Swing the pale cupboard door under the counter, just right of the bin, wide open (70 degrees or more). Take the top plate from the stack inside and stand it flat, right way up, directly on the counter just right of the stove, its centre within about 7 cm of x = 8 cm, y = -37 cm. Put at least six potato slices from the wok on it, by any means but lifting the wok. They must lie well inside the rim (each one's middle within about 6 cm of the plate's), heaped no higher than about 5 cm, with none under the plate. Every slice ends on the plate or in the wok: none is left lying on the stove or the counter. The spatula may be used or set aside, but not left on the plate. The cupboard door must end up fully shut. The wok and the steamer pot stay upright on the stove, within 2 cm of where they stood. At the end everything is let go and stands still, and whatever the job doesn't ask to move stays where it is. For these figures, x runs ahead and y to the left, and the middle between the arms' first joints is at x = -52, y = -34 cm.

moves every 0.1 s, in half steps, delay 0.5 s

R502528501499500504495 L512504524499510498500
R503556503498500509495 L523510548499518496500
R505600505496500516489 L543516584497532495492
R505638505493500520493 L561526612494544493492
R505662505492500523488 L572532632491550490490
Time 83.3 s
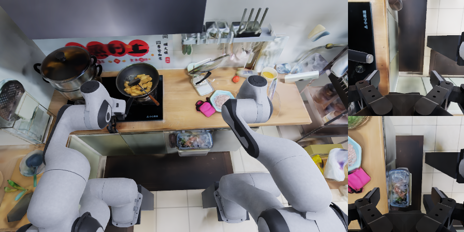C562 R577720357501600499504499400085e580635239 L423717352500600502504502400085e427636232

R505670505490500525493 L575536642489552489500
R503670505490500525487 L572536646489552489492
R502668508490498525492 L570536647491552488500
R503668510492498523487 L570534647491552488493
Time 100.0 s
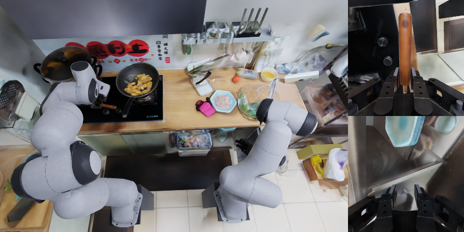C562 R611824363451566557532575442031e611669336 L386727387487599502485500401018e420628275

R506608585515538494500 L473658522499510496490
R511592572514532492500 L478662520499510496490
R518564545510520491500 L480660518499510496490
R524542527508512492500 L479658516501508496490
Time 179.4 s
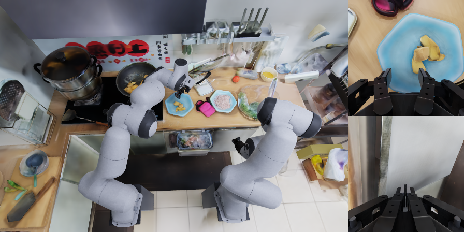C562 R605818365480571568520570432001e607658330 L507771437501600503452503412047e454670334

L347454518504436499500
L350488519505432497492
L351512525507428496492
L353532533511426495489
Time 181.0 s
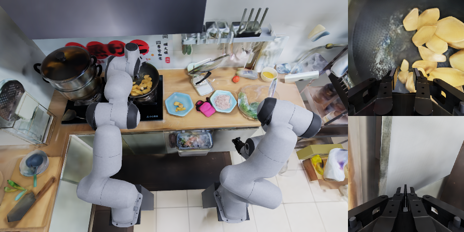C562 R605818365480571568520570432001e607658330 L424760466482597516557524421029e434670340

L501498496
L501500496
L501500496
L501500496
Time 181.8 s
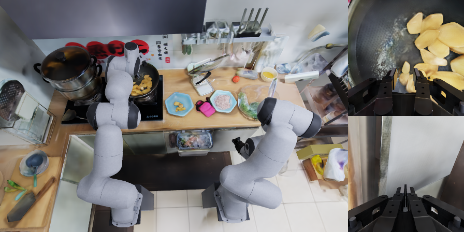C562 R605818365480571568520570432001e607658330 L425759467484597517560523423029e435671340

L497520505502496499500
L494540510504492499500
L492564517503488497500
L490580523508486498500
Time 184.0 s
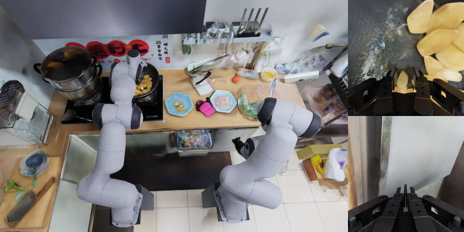C562 R605818365480571568520570432001e607658330 L423776470483597515564523427029e435682345

L500500500
hold
hold
hold
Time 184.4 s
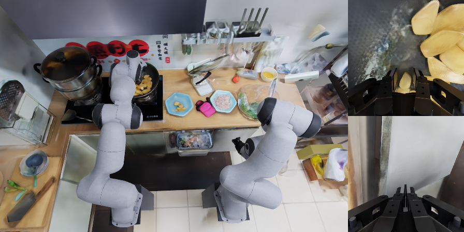C562 R605818365480571568520570432001e607658330 L422777471483597518565524428029e435683345

L500500500500500500471
L500500500500500500471
L500500500500500500475
L500498500500500500485
L500498500500500500490
L500498500500500500490
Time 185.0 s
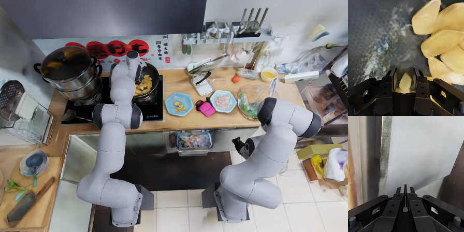C562 R605818365480571568520570432001e607658330 L422777471483597518565525428027e434683345

L500498500500500500490
hold
hold
hold
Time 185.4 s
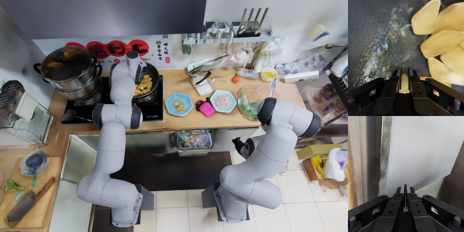C562 R605818365480571568520570432001e607658330 L422777471483597518565525428010e434683345

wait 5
L501480498
L503462497
L506434492
L509410487
L509408481
L510416475
L509442473494500502490
L509468471492502502490
L507484471492502502490
L507490471492502502490
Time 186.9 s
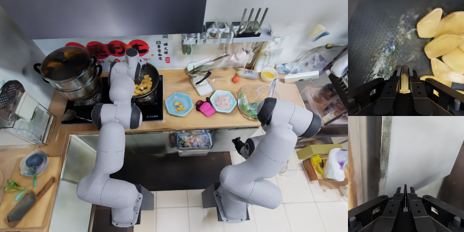C562 R605818365480571568520570432001e607658330 L422771473484597520565526429010e434681345

L507490473493502504490
L507490473493502504490
L506490476495502503490
L501488481
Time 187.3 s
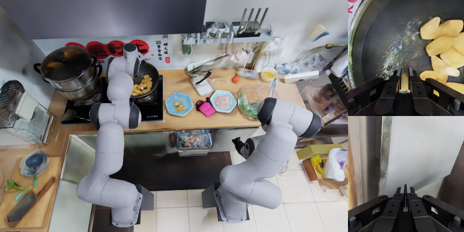C562 R605818365480571568520570432001e607658330 L422763473484597521566526429010e434677343

L494490487
L492494492
L493498498
hold
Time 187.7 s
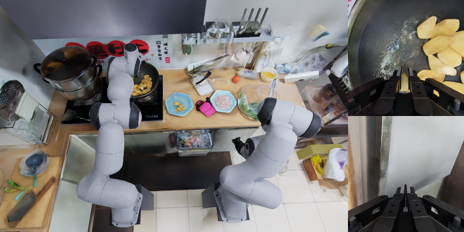C562 R605818365480571568520570432001e607658330 L423764472484597519566525429010e434677343

L501504504
L503502505
L502502506
L502502506
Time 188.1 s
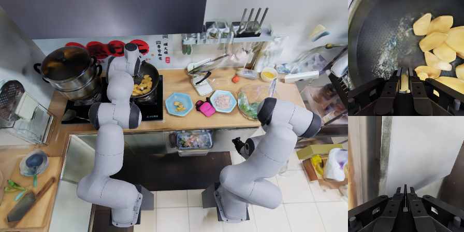C562 R605818365480571568520570432001e607658330 L423762469483597518565524428010e435674342

L500502506
L500502506
L500502506
L500502506
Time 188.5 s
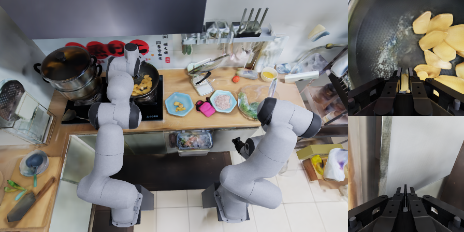C562 R605818365480571568520570432001e607658330 L423762469483597517565524428010e435674342

L524494498499500498490
L548486487497500497490
L592470472494500493490
L628454454491498490490
L655442438488496487490
L667436429486496485490
L668442423485496483490
L665450419485494483490
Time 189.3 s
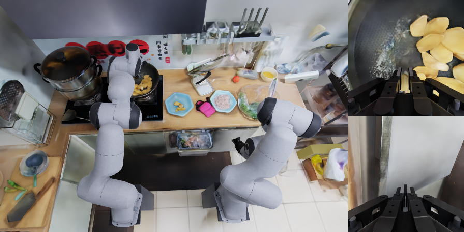C562 R605818365480571568520570432001e607658330 L426762469483597517564524427010e437673341

L665478419485494483490
L665504421485494483490
L662540424486494485490
L657564428486494485490
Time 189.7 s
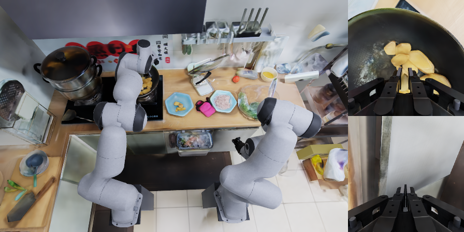C562 R605818365480571568520570432001e607658330 L449754463487598513564519425010e443670338

L650582433486494487490
L648592440488494487490
L625600455491494488490
L605602468493494487490
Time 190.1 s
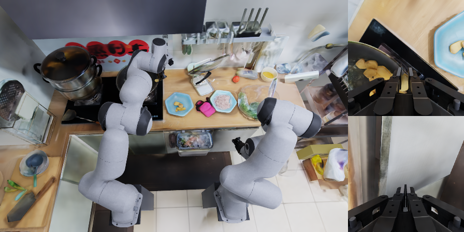C562 R605818365480571568520570432001e607658330 L474751453492599508565512425010e450667334

L573604485497494488490
L549604497499492490490
L531586506500492492490
L524574506500494492490
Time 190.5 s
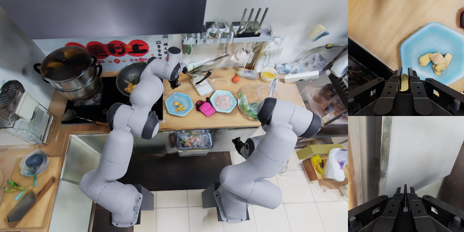C562 R605818365480571568520570432001e607658330 L497762442495600502565505424010e457670333

L523556508500494492490
L521542511500494492490
L521524511500494492515
L521512511499494490515
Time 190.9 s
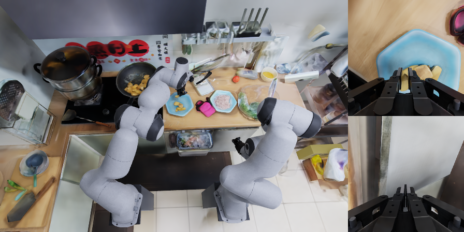C562 R605818365480571568520570432001e607658330 L506777438496600500565502424010e461676334

L521504511499494490515
L521502511499494490506
L519502509500494492500
L519504508500494492500
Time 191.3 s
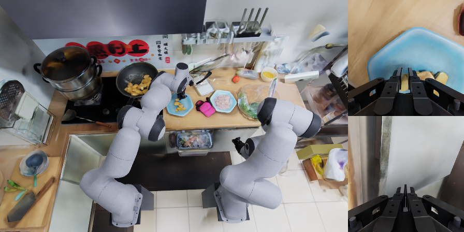C562 R605818365480571568520570432001e607658330 L506787437496600499565502424010e462681336

L514504507500494492500
L510504506500496494500
L505502505
hold
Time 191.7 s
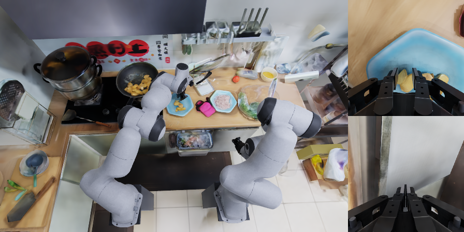C562 R605818365480571568520570432001e607658330 L507787438496600500565502424025e463682336

hold
L500476500
L499454498
L498414494
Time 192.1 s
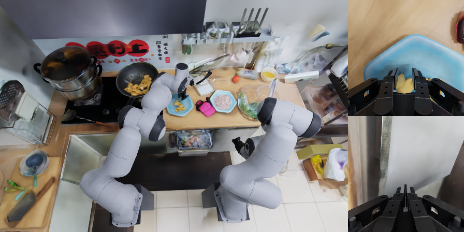C562 R605818365480571568520570432001e607658330 L509788439500600500567500426025e463683336

L496376486
L496344470
L495328456
L494336438
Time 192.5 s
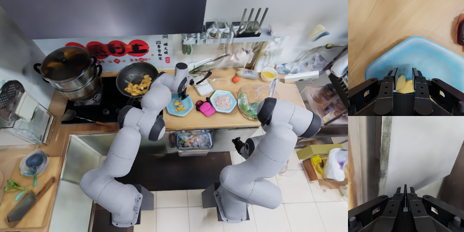C562 R605818365480571568520570432001e607658330 L509787440500600500567500426025e462682337

L489356420495502505500
L486394417494502508500
L481424420494500508500
L477460436494500508500
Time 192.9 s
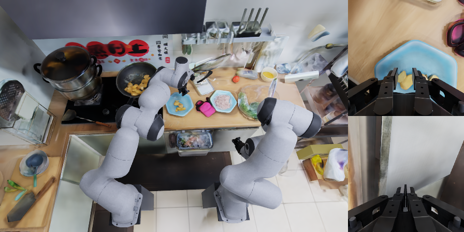C562 R605818365480571568520570432001e607658330 L510773441502600501567500426025e461677335

L473484451496500509500
L473496460496500509500
L474500465496500509500
L478498471498502509500
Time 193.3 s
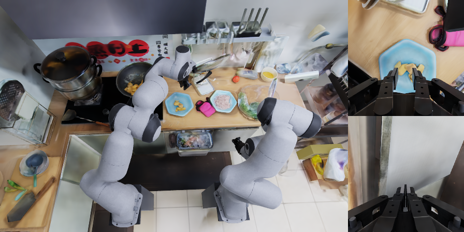C562 R605818365480571568520570432001e607658330 L513751436504600502567499426025e459665329

L478494473498502509500
L481494474498502509500
L482498480498500507500
L486504485
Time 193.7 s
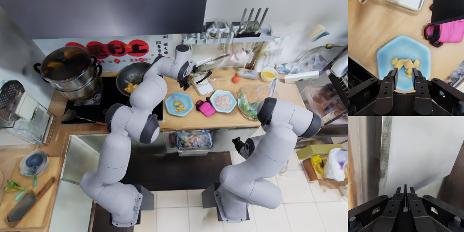C562 R605818365480571568520570432001e607658330 L512748432503600500567498426025e458661326

L490506492
L496506499
L501504502
L503502503
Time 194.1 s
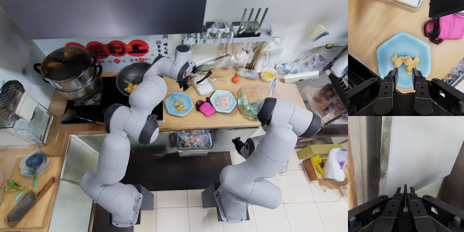C562 R605818365480571568520570432002e607658330 L511747430501600500567499426025e458659325

L503500505
L503500505
L503500505
L503500505
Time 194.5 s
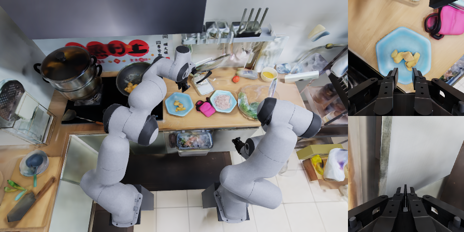C562 R605818365480571568520570432002e607658330 L509747428499600499567500426025e458658323

L503500505
L503500505
L503500505
L503500505
L503502503
L501504504
L501504504
L501504504
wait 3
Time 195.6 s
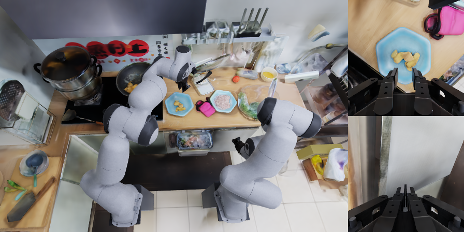C562 R605818365480571568520570432002e607658330 L509747429500600499567500426025e458658324

hold
hold
hold
hold
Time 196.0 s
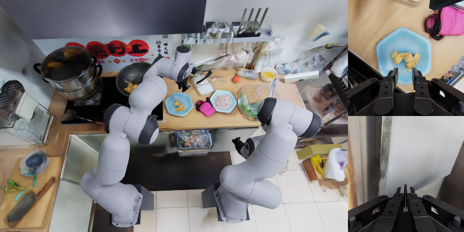C562 R605818365480571568520570432002e607658330 L510748429499600499567500426025e458658324

hold
hold
hold
hold
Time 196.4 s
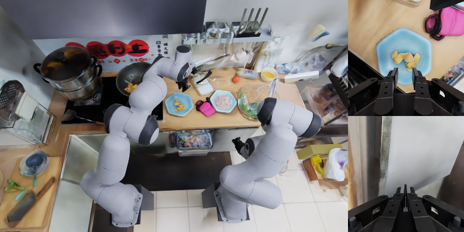C562 R605818365480571568520570432002e607658330 L510748429499600499567500426025e458659324

hold
hold
hold
hold
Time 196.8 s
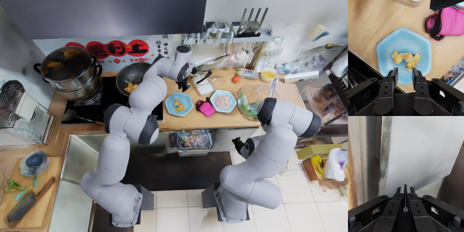C562 R605818365480571568520570432002e607658330 L510748429499600499567500426025e458659324

done
